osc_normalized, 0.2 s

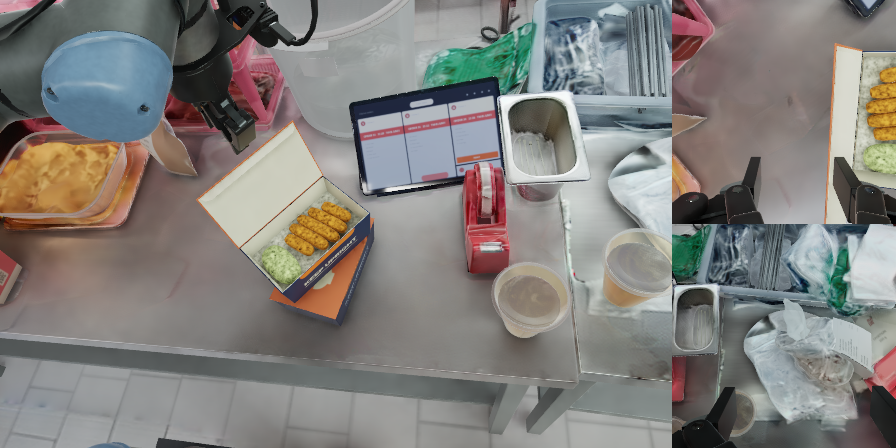R 367 -376 421, 49 -2 -87, -1 -100 2, 87. L 432 253 262, 16 19 -97, -62 -74 -25, 50. Camera 44 -42 689, 49 25 -84, 13 -97 -21

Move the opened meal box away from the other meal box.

[0.000, 0.000, 0.000, 0.000, 0.000, 0.000, -1.00, -0.066, -0.090, -0.006, -0.023, 0.013, -0.009, -0.15]
